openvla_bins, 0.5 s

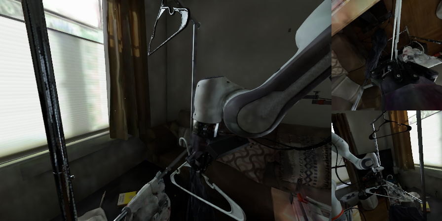R 127 234 458, -2 96 28, -89 11 -45, 7. Camera 802, -1 -98 -18

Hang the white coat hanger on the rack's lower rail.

116 162 156 144 126 135 0
